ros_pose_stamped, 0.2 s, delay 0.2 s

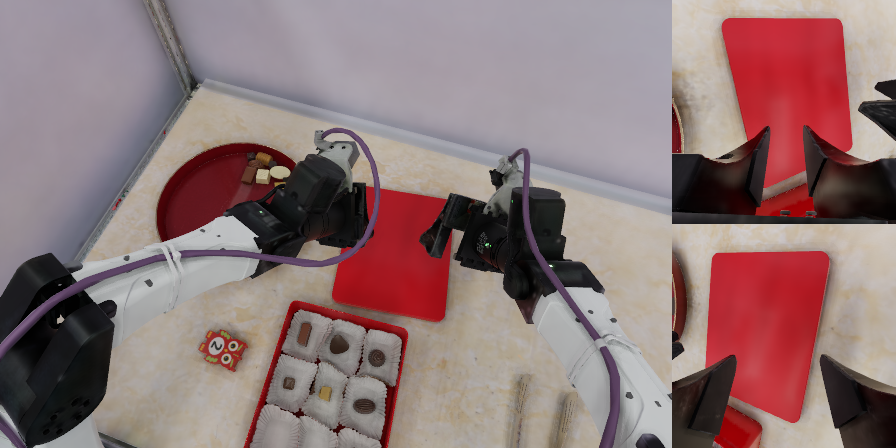R 509 -77 86, 56 48 -67, 27 -87 -40, 88. L 479 75 96, 67 -34 -66, -6 -91 41, 35. Camera 152 1 750, 43 15 -89, 33 -94 0
right_pose: {position: {x: 0.5092, y: -0.0765, z: 0.0859}, orientation: {x: -0.912, y: -0.061, z: -0.325, w: 0.244}}
right_gripper: {position: 0.0881}
left_pose: {position: {x: 0.4786, y: 0.0755, z: 0.0959}, orientation: {x: 0.909, y: 0.050, z: 0.359, w: 0.206}}
left_gripper: {position: 0.0346}

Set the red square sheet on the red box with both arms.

right_pose: {position: {x: 0.5089, y: -0.0766, z: 0.0856}, orientation: {x: -0.912, y: -0.061, z: -0.324, w: 0.243}}
right_gripper: {position: 0.0879}
left_pose: {position: {x: 0.4821, y: 0.0828, z: 0.0872}, orientation: {x: 0.908, y: 0.063, z: 0.365, w: 0.195}}
left_gripper: {position: 0.0350}
